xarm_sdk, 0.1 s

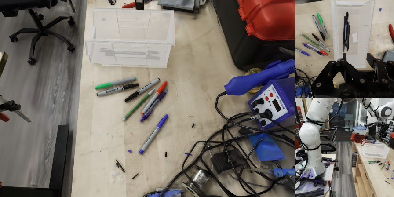R 650 261 214, -1 2 -100, 13 99 2, 60. Camera 623 -206 546, 5 46 -89, 100 -9 1
arm.set_servo_cartesian([650.1, 261.3, 214.3, 178.8, -1.0, 172.3])
arm.set_gripper_position(578)

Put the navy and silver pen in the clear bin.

arm.set_servo_cartesian([654.9, 258.1, 214.2, 180.0, -0.2, 172.8])
arm.set_gripper_position(584)
